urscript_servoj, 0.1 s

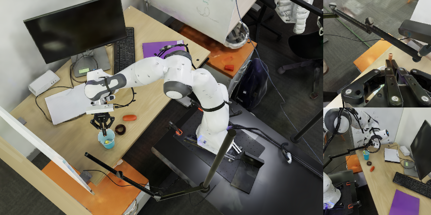R joints 37 25 -6 -108 47 107 46, 389 431 202, -55 46 -70, 65 76 -1, 7. Camera -263 709 1733, 31 -34 -89, -75 -66 0
servoj([0.6510, 0.4356, -0.1085, -1.8918, 0.8271, 1.8716, 0.7972])
rq_move(236)

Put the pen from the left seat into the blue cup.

servoj([0.6432, 0.5069, -0.1057, -1.8828, 0.8499, 1.9205, 0.7293])
rq_move(255)
